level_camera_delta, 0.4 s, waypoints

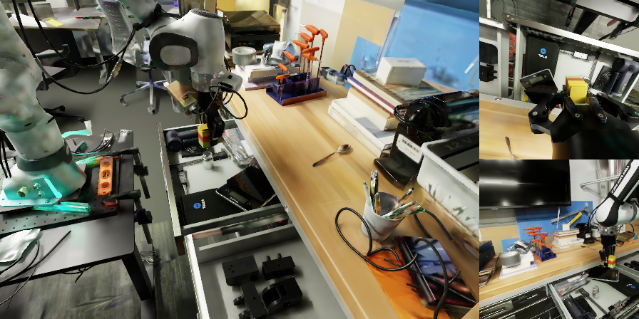R -85 481 700, -3 100 -2, -51 0 86, 32. Camera 859, 0 63 78, 100 0 0

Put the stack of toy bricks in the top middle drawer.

R470611512503486494468
